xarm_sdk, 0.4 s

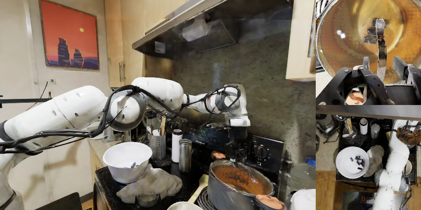R 728 -296 177, -12 -13 -98, 95 -30 -8, 40. Camera 134 -459 502, 64 76 -13, 76 -65 -1
arm.set_servo_cartesian([727.7, -295.8, 176.9, -175.4, 9.5, 73.0])
arm.set_gripper_position(433)

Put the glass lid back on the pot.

arm.set_servo_cartesian([726.4, -295.7, 250.1, -179.1, 11.4, 70.7])
arm.set_gripper_position(432)
